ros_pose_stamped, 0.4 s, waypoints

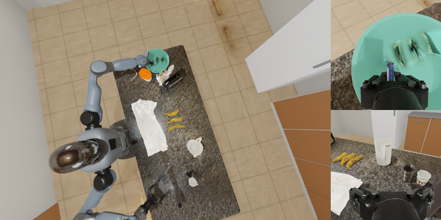R 301 -442 247, 75 32 -57, 39 -92 0, 103. L 533 689 29, 32 29 -90, 80 -60 9, 19. Camera 476 8 1329, 3 12 -99, 96 -29 0
right_pose: {position: {x: 0.3014, y: -0.4419, z: 0.2466}, orientation: {x: -0.869, y: -0.178, z: -0.452, w: 0.094}}
right_gripper: {position: 0.1032}
left_pose: {position: {x: 0.5333, y: 0.6889, z: 0.0290}, orientation: {x: -0.868, y: -0.444, z: -0.214, w: 0.059}}
left_gripper: {position: 0.0192}

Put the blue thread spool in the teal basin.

left_pose: {position: {x: 0.5314, y: 0.6894, z: 0.0210}, orientation: {x: -0.868, y: -0.444, z: -0.212, w: 0.061}}
left_gripper: {position: 0.0452}
